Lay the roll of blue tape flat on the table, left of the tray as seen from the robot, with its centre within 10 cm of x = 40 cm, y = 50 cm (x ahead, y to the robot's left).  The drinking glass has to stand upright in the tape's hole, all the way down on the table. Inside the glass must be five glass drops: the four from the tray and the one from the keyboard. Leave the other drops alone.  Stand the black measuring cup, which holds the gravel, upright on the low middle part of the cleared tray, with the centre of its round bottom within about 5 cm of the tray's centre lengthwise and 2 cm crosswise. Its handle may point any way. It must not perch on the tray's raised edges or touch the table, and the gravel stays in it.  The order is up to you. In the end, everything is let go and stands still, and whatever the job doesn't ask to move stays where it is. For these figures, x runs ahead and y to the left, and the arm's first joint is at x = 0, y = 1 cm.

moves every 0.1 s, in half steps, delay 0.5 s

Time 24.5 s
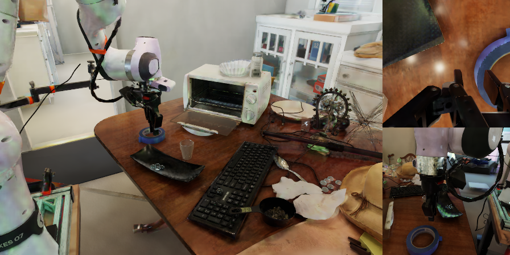C528 R464621468499600497453502588031e432482383

R513496397501528503500
R510502405501524503500
R506506419501520503500
R499506433501518503500
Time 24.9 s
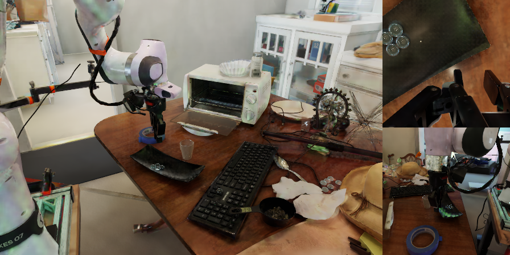C528 R469621455498600497466503594031e431479377

R495508447501512503500
R493510458502508501500
R494510465
R493510467
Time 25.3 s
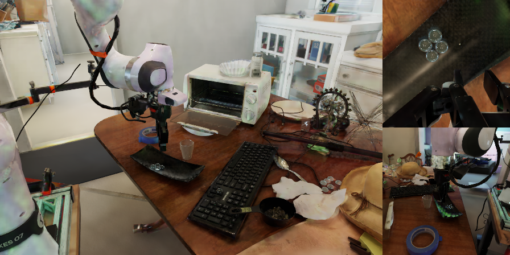C528 R474622442497600496477503597031e430476372

R493510470
R495510471
R497512472
R497512475
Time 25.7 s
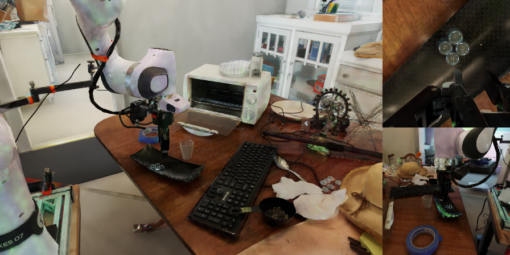C528 R475624436497600496482503598031e430476371

R495510478
R495508482
R493504484
R495504485
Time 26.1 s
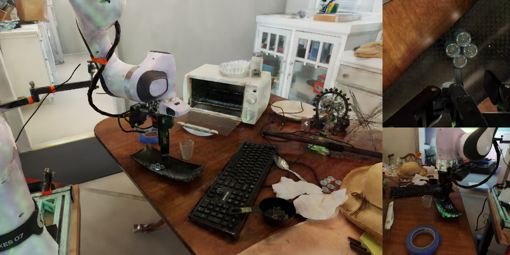C528 R475626433497600496484503599031e430476371

R495504485
R495504485
R494502487
R494500491
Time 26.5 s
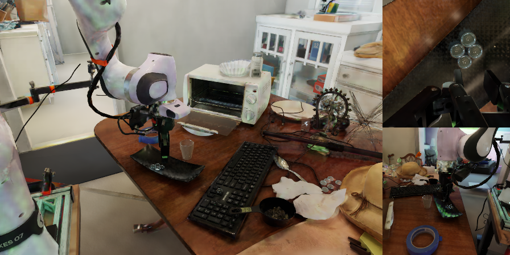C528 R476627432497600497485503599031e431476371

R495498497
R496496500
R496494502
R497494501
R499494502
R500494500
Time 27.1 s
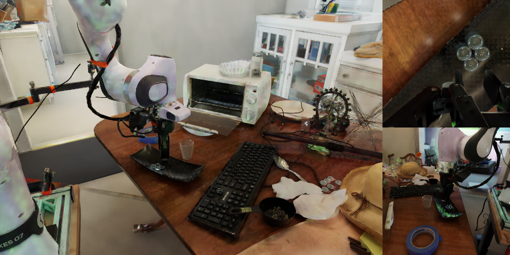C528 R475628430497600496484503599031e431476371

hold
hold
hold
hold
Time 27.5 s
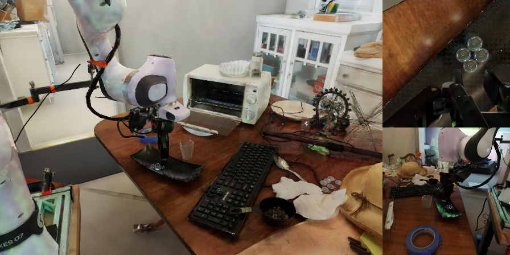C528 R475628431496600497483503599031e431476370

hold
hold
R498512499
R498524499
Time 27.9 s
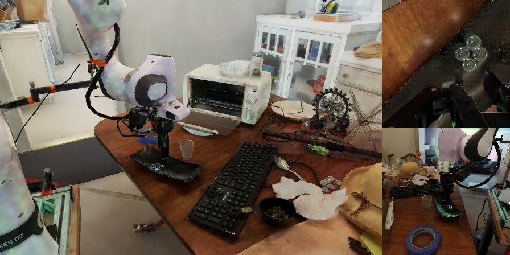C528 R475627431497600497484502599031e431476370

R500530500
R501536503
R504534505
R506532506
R508526505
R510520506
R510516506501500498493
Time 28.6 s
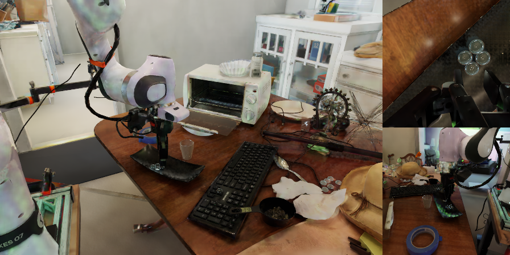C528 R474628430496600497484503599031e431476370

R510514506502500497493
R510514506502500497494
R510514506
R508514503
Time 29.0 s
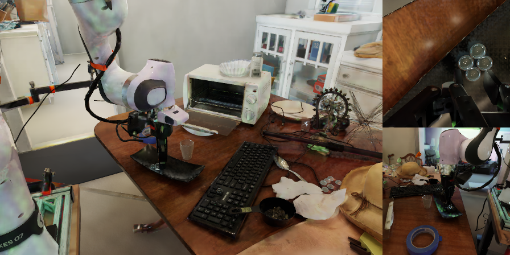C528 R474630430495600497484503599031e432477372

R505512503
R502506504
R501502506
R501498506
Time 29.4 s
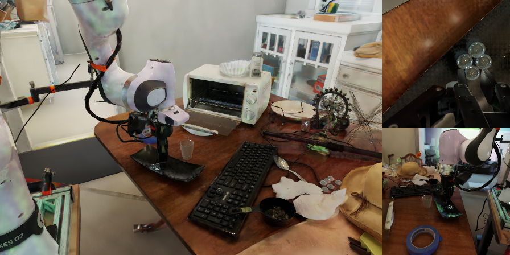C528 R474631430496600498484502599023e433477372

R501498506
R501498503497502501476
R500500500497500501476
R500500500497500501479
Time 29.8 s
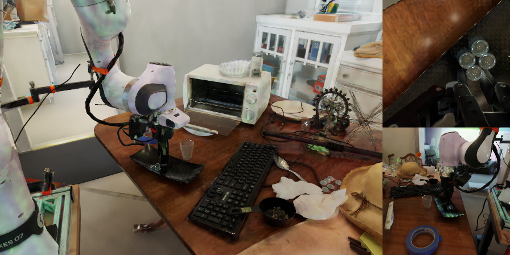C528 R475633430497600498483502599023e434478373

R499500497499500502483
R499500497499500502483
R499500497499500502483
hold
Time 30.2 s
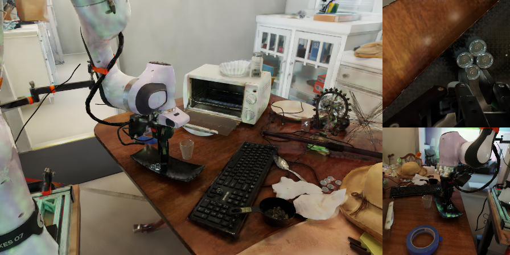C528 R475632431497600498484502599019e434478373

hold
hold
hold
R500478500
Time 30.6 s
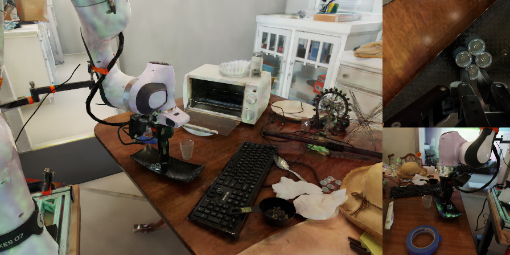C528 R475632431497600498484502599016e434478373

R502458501
R509438508500506500490
R513422513501510498490
R517422518504522498490
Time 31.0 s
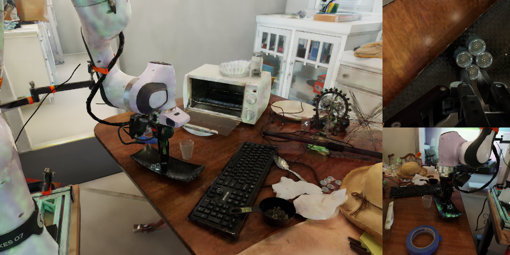C528 R475632431497600497484502599016e434478373

R519430522505534496490
R521442523503544495490
R524450525503548495490
R528458530503548495490
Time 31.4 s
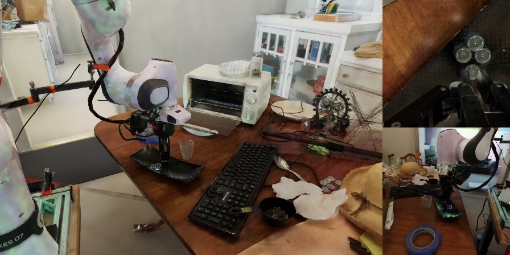C528 R476629431496600496485503599016e433477372

R532462532503550495490
R538468538503542495490
R538474541502534497490
R528484534501522498490
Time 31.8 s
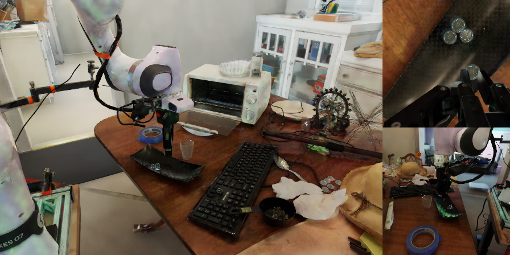C528 R480621434498600498501502600016e429475369

R528494534500512500490
R527500531500506500490
R526504530
R524504529
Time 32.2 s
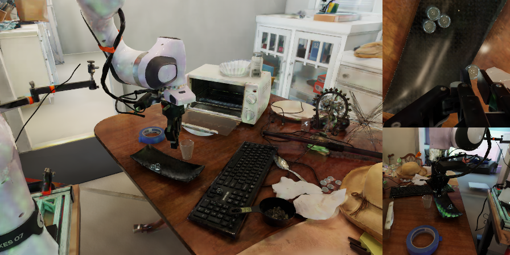C528 R485616438500600499524501597016e429475369

R519502526
R517502522
R515500521
R515500521
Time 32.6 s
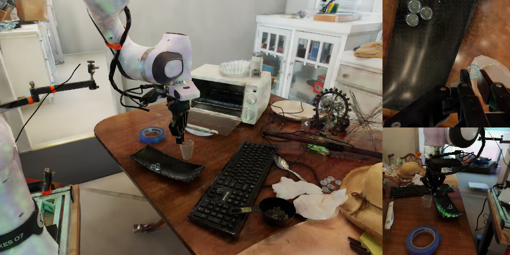C528 R490614442500600499530501595016e431476371

R516498520
R511498516
R507498511
R502498508
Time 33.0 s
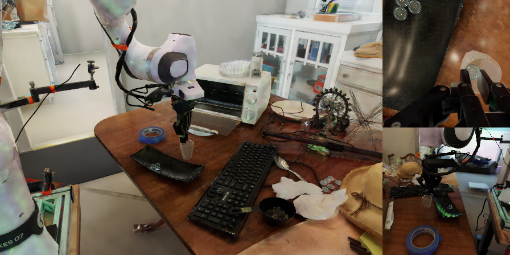C528 R493615445500600499531501595016e433478373

R500498507
R498498506
R500498504
hold
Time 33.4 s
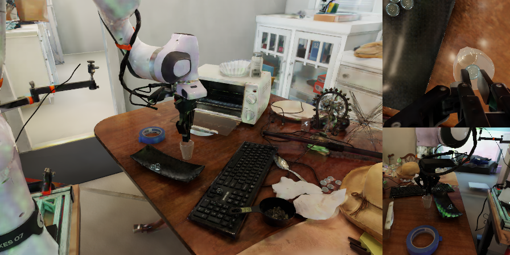C528 R495615447500600499531501595016e435479374

hold
hold
hold
hold
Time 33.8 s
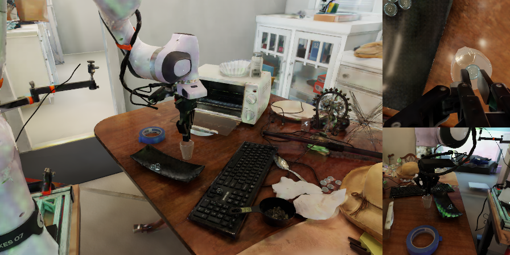C528 R495615447500600500531500595016e435479374

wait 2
R500510500
R500520500
R502526501
R502530504
R506522506
R506514509
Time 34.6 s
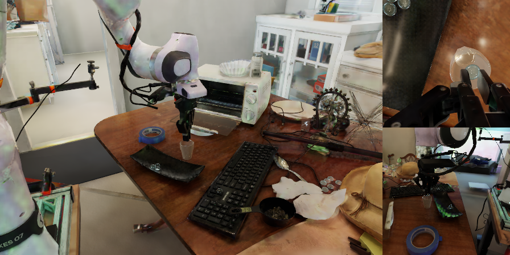C528 R495615448500600499531501595016e435479375

R506506509504500498514
R506502509505500496505
R505502508505500496505
R504502505
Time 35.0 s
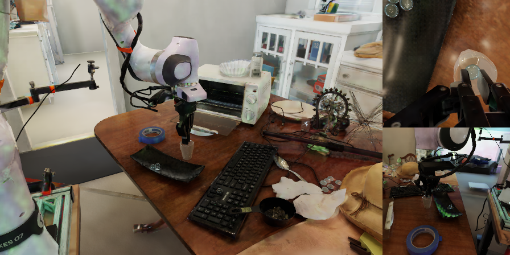C528 R494618447499600498531502595016e436480376

hold
hold
R498502496
R496500495
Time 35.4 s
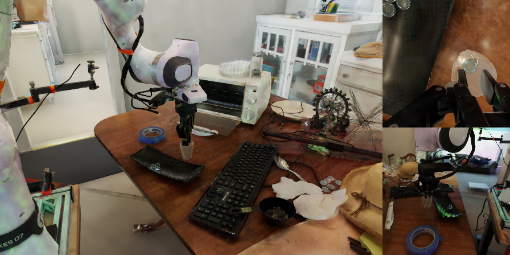C528 R495619447500600498531502595022e437481376

R495500497
R495500497
R497498498
hold
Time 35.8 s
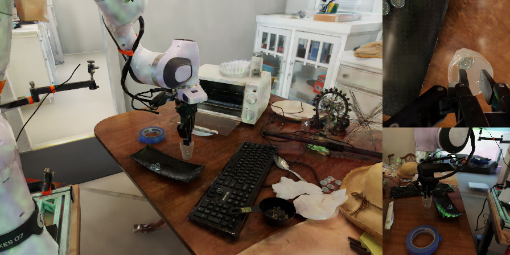C528 R496619448501600500531500595021e437481377

R499496497
R498472496
R496448495
R473448476
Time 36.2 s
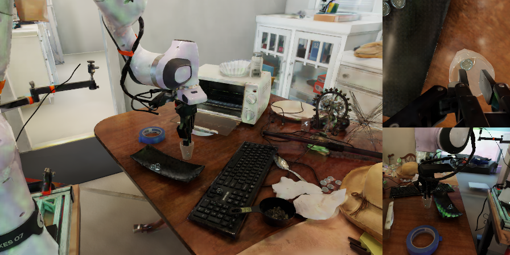C528 R495620448501600500531500595021e437481377

R447458452
R439474447
R432490443496508507510
R434500447494516506510
R437508451489530510507
R439512454486540510500
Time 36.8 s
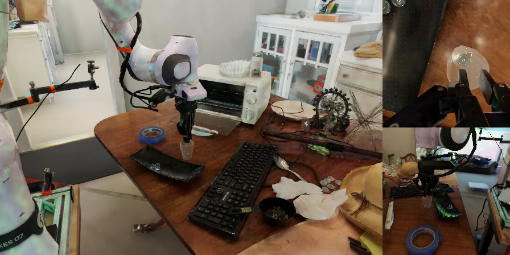C528 R495616448502600501531499595021e435479375

R443514455481546512500
R445516456480548513500
R450518459480550513500
R456518465480546513500
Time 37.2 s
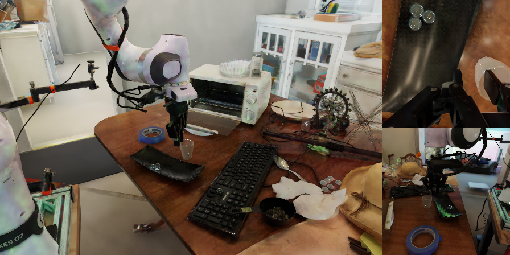C528 R487615440501600498535502594031e430475370

R466516476485538512500
R472518485489524510500
R478522491492516509500
R481522493495510508500
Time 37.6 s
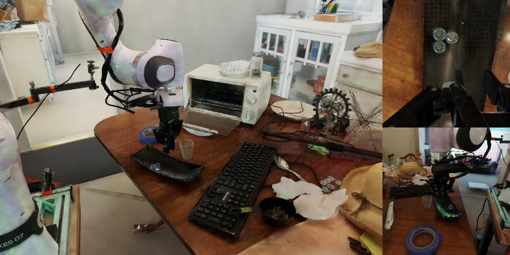C528 R479619433495599490554511583030e429475370

R482522495497506508500
R483520497497506508500
R485520498498506506500
R486520500500506504500
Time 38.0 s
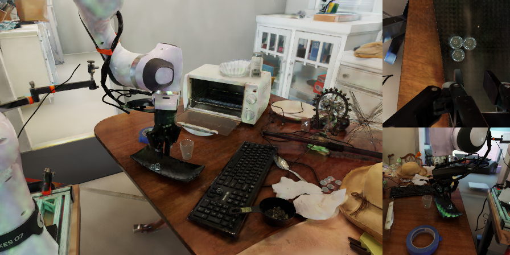C528 R475621429490598484567518572030e429475371

R489516502501504506500
R491512506
R495508508
R496506510
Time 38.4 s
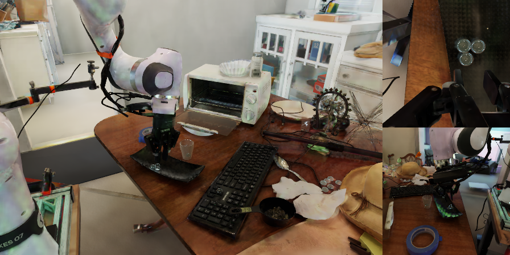C528 R473624427488598482569521569030e430476372

R496504510
R497504508
R498504506
R501502506
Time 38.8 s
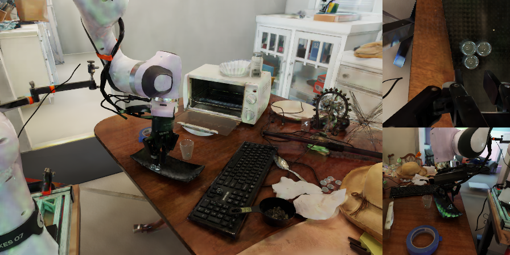C528 R472626426488598482570522569030e430476373

R502500504
R504500505
R503498502
R503500502
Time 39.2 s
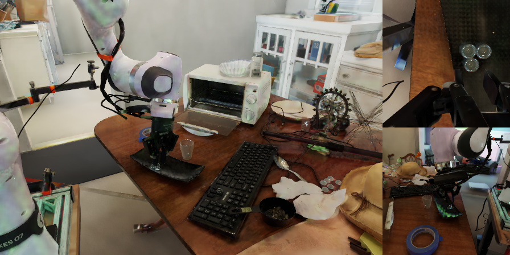C528 R471626427486598483571522567030e430477373

hold
hold
hold
hold
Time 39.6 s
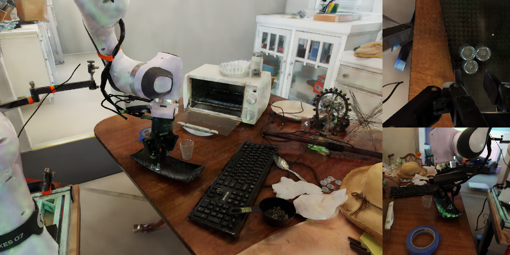C528 R471626427486598483570522568030e431477373

hold
R498508496
R496520495
R494524494
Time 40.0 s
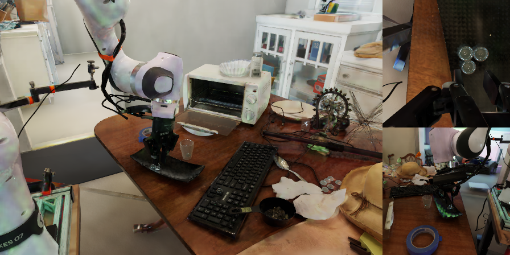C528 R472627428486598483570522568030e431477374

R496528495
R498524496
R499518497
R499512497
R500506500
R500502500501500498493
R500502500501500498493
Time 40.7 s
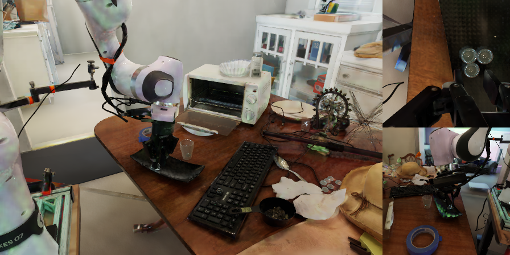C528 R471629427485597482570523568030e432478375

R500502500501500498495
hold
hold
hold
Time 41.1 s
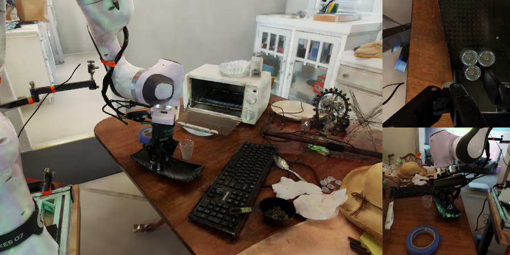C528 R471631427484597482570524568030e433479376

hold
R498500496
hold
hold
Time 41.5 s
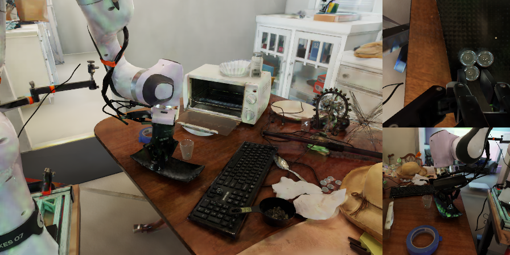C528 R471631427485597483570523568023e433479376

R499498497499500497476
R499498497499500497476
R499498497499500497479
R501496498498500499483
R501496498498500499483
R501496498498502499483
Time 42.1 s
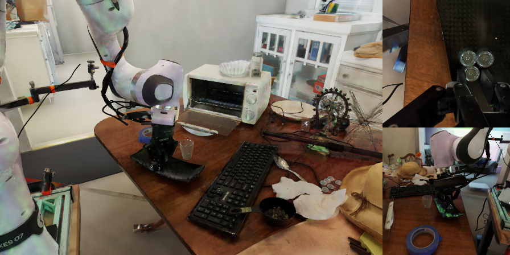C528 R471632427485597483570523568022e433479376

R501496498
R501496498
hold
hold
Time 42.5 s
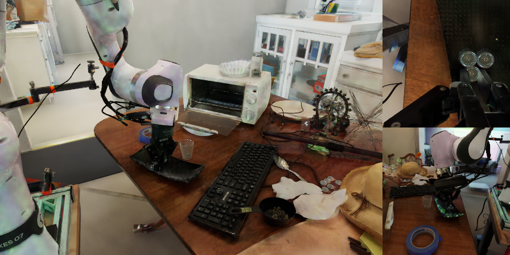C528 R471632427485597483569522569017e433479376

R502476501
R502454504
R511440509502494501490
R515434517503488499490
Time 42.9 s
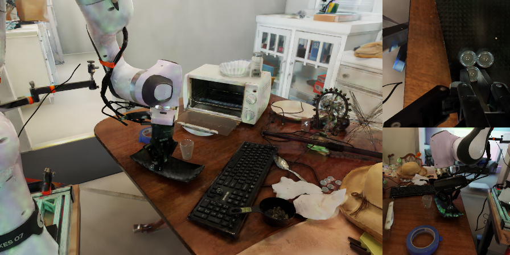C528 R471632427486597483570522568017e433479376

R522442521507474500490
R523454524510462499490
R526466526513452499490
R528472527513448499490
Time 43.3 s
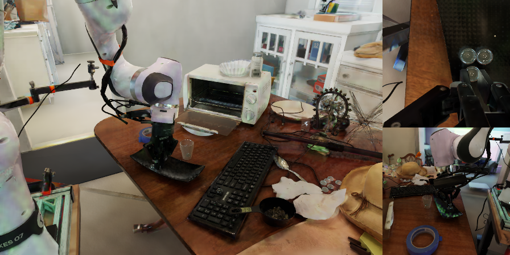C528 R471629427486598483570522568017e432478375

R532478532515446498490
R536480537515446498490
R539482539517446496490
R541484540517446496490
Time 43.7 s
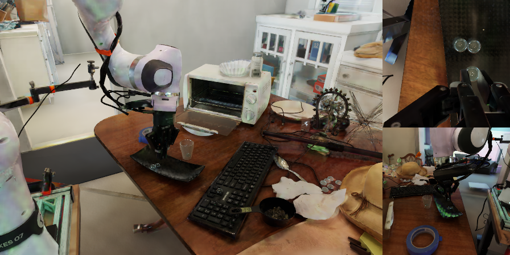C528 R474621429490598485563518576017e428475371

R543486541517446496490
R544486539517446496490
R546488543514454497490
R551490546513460499490
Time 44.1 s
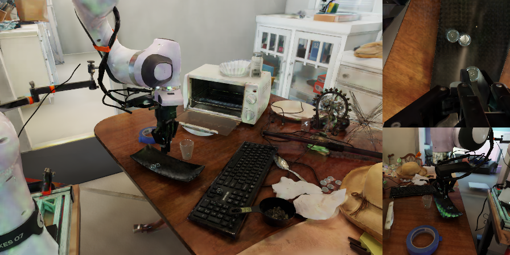C528 R478617432495599489543512590017e427474369

R539496539509474501490
R540504542506484502490
R537512542505490503490
R536516544502492504490
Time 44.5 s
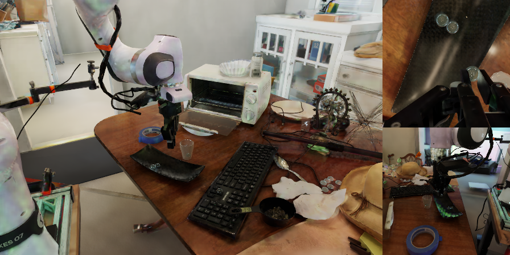C528 R483615436500600495520505598017e427474368

R535518541502494504490
R531518536502494504490
R529516533501494506490
R527514529501494506490
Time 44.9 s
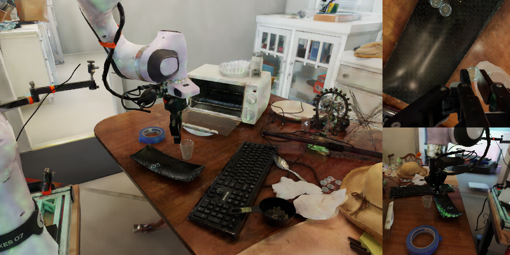C528 R488612440502600499508501600017e428474369

R528514527500496504490
R524514525500496504490
R519512522500496504490
R515512517500496504490
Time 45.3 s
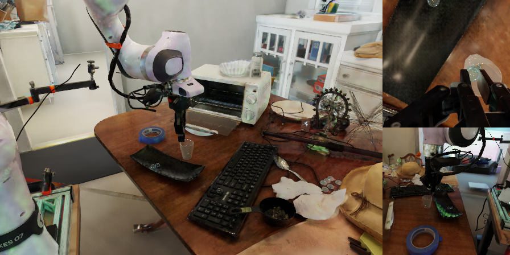C528 R491613443502600500508500600017e431476371

R513512513500496504490
R511512512498496506490
R510510511498496506490
R510510511500496504490
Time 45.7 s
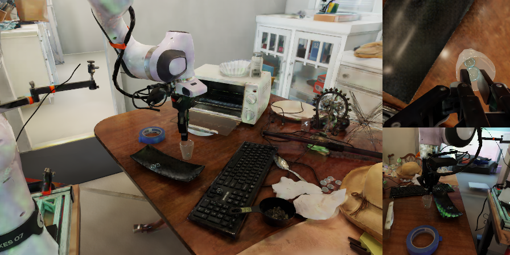C528 R493613446503600500507500600017e432477372

R508510510
R504508509
R500506507
R497502505
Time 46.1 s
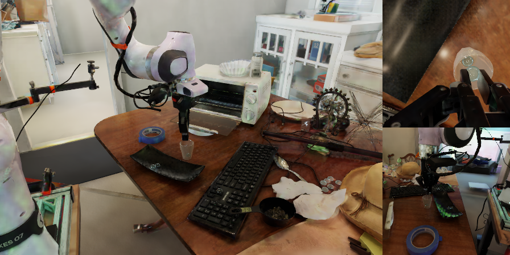C528 R494613446502600500507500600017e433478373

R496498502
R496496500
R497496498
R498496496
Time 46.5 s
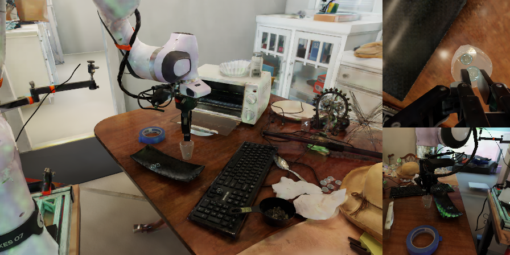C528 R495615447501600500506500600017e435479374

R498496496
R498496496
R498496496
R498496496
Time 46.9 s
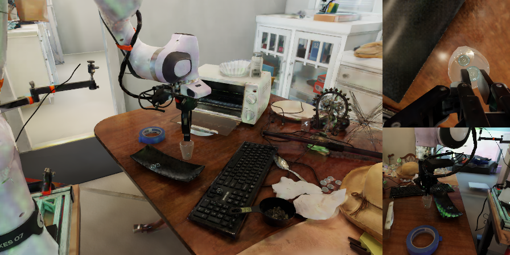C528 R495615448500600500505500600017e435479375

R498496496
R498506496
R498518496
R498526496
R498534496
R500530500
R503526502
R506520506501500498514
R507516507
R507516507
R507514507502500497496
